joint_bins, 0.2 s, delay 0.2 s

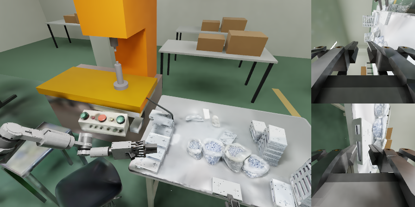R joints 74 -90 -128 -97 -70 68 3, 373 -342 43, 85 -24 -47, 45 -14 88, 28. L joints 31 66 26 -53 127 61 -114, 555 9 195, 8 -100 0, 0 0 -100, 22. Torso joints 21. Base. Camera 101 0 829, 79 0 -61, 0 -100 0

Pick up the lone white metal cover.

131 129 130 130 131 126 128 102 128 128 128 128 128 128 128 82 128 128 128 128
